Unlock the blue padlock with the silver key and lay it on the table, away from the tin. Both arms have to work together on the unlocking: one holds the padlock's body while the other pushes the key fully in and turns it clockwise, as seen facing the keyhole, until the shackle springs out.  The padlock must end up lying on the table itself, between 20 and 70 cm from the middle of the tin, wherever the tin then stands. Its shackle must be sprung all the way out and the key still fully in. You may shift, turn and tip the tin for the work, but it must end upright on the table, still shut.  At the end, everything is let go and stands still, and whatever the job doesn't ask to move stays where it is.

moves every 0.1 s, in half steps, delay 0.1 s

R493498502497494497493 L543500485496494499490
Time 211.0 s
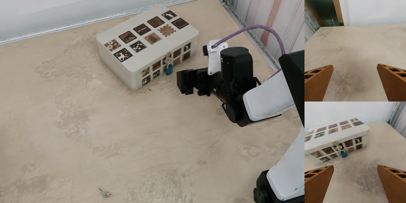C553 R529660394465546582594513532093 L388660343477545586597501525093

R485498501494490492493 L587498468493488496490
R478494503491484489489 L622496452491480495484
R471482509493482489492 L620492446491472495489
R470476509494478487488 L599500438489460494485
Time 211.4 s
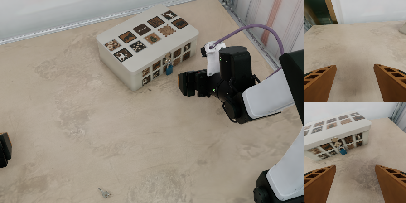C553 R529662394466550579594512533083 L403660341480547586597500523079

R466478506494478487492 L584512431485454495490
R466480501494476487489 L580506432486450497484
R464480500494474487493 L581486443492450497489
R463480502494474487489 L584482446494450500485
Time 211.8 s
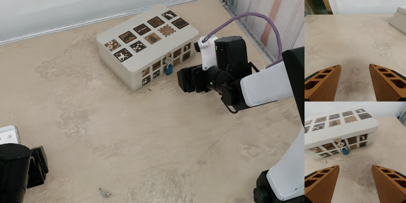C553 R526662395463557573591508540067 L429660332476555580595498530056

R463484502491474489492 L577496440490450503490
R465490503491474489489 L574502432489450507485
R468500502489476488493 L572498429489452507489
R468510500487476487490 L572492429490456509491
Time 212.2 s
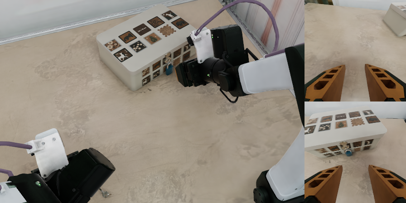C553 R523659397459561568587504548052 L452660326468561573590495544037

R469512498486476487493 L572486429492458510500
R468512500487474487500 L560496434493464515500
R470512502487474487500 L548506438492470516500
R470518507489476488500 L519536451492476518500
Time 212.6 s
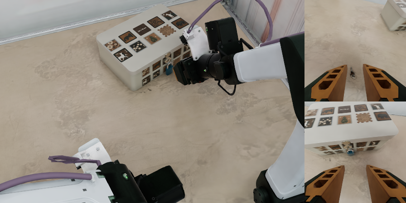C553 R520661398458568560583502555044 L473660320461565565582492556031

R470522509491480490500 L499560466492482518500
R473516504494484494500 L480548477494488519500
R477506499496488499500 L480524485495492515500
R480496497498490499500 L483498488498496512500
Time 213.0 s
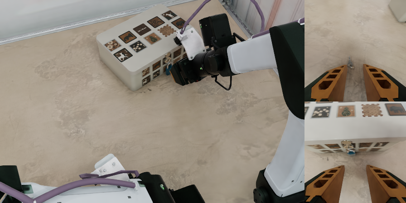C553 R518665400458573555580501560044 L477669316455566560577495563031

R481492500499492502500 L485492489498498512500
R481492500499492502500 L484492490497500514500
R481492500499492502500 L485492489496500513500
R485494501500494500500 L484492490495500515500
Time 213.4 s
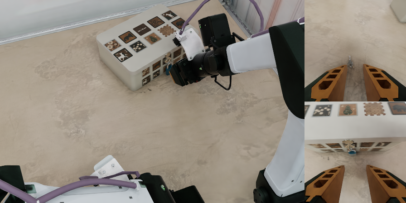C553 R518665400458573554579501561044 L477669316455566560576494564031

R492498499 L486494491496500513500
R497502497 L485498493496500513500
L487500494497502509500
L492498497498502506500
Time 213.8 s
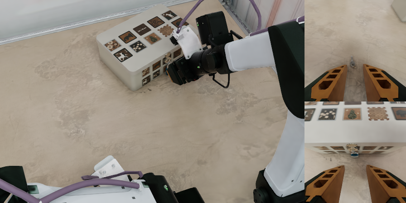C553 R516664400456573553577501563044 L475669315452565559576499564031

L496498499
hold
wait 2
R492516512502498501500 L492508506
R483528520 L487518508501504503500
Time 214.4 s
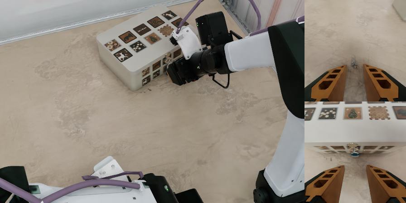C553 R516665400456573552577501563044 L475669314451564559577500564031

R480530523503496503500 L487522508
R478516528507498504494 L492522512
R480500535511498506494 L499518516506502496500
R479492537513498504500 L499518516506502496500
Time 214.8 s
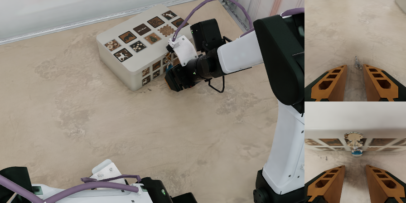C553 R514672400456576548576503564040 L473671314450564558578503563031

R483492532513500504500 L497518516505502497500
R485494525511500504500 L499516516505502497495
R488496523509500503500 L499516515505502497495
R489498526509502503500 L497516514505500497500
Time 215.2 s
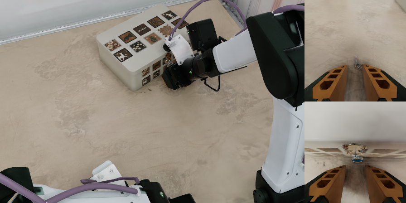C553 R512673402455575549576502565039 L473672314451564559578503562029

R488498528509502503500 L497518514
R490496524509502503500 L497518514
R494496519508502503500 L496516513
R497496514506504502500 L496514513
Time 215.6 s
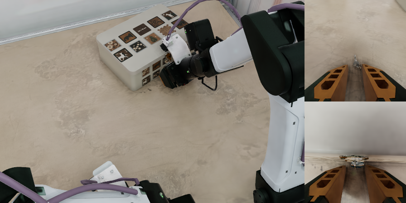C553 R510675405454574550575502566039 L474673314452565559578502562027

R500496513 L494512513
R500496513 L496512513
R500496513 L494512513
R501496511 L496510513
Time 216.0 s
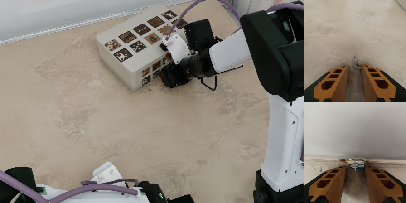C553 R510675405454573550575502566039 L473674314452564559578501562027

R502496507 L497506509
R503496505 L500502506
R503496505
hold
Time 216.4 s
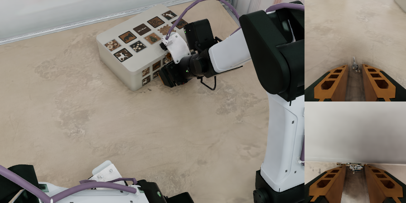C553 R510674406455573552576501565039 L473675316452563560578500562027

hold
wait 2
L498504499
L498506499
L498506499
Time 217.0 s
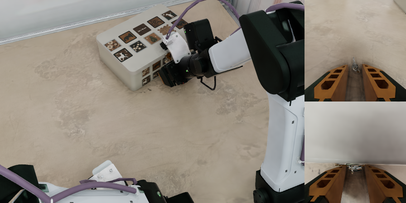C553 R510674406455573552576501565039 L473675316452563561578500562027

L498506499
L498506499
L499506497
L499506497
